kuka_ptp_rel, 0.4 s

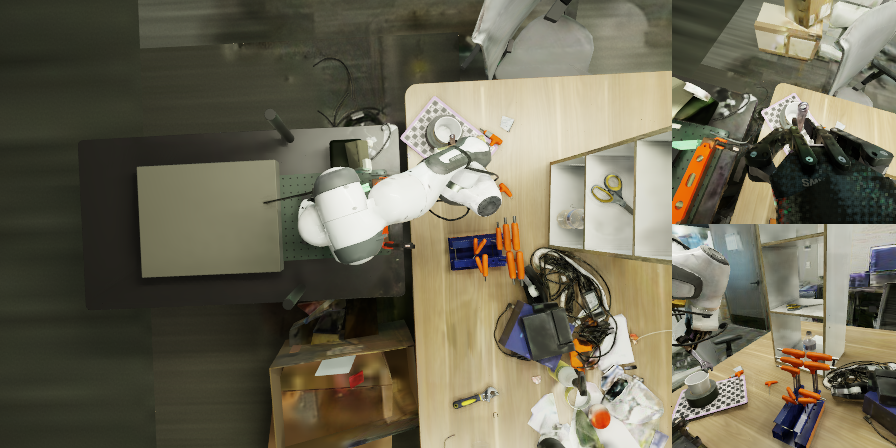R joints 17 -10 0 -153 54 133 48, 354 229 288, -14 58 -80, 95 29 5, 15. Camera 44 -2 1996, -4 -1 -100, 100 -1 -4

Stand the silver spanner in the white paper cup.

PTP_REL {A1 2.76, A2 4.00, A3 2.19, A4 2.92, A5 8.04, A6 0.39, A7 -1.39}
GRIP(0.1)
